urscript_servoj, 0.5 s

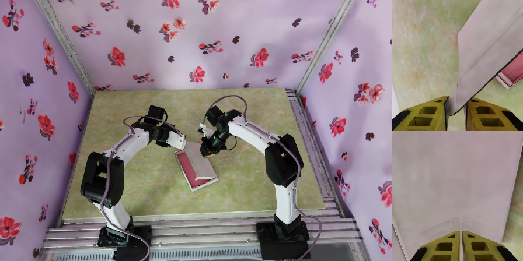R joints 33 116 94 -62 -29 13, 299 -11 106, -20 47 -86, 33 -80 -51, 0. L joints -19 99 70 -29 23 96, 383 105 124, 33 -53 -79, -76 35 -55, 15. Camera -150 43 986, 55 -2 -84, -3 -100 1
servoj([0.5734, 2.0278, 1.6450, -1.0803, -0.5147, 0.2260]) # right
rq_move(255) # right
servoj([-0.3257, 1.7242, 1.2259, -0.5148, 0.4085, 1.6719]) # left
rq_move(215) # left

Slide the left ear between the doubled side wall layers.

servoj([-0.2885, 1.7191, 1.2281, -0.5627, 0.5255, 1.2713]) # left
rq_move(229) # left
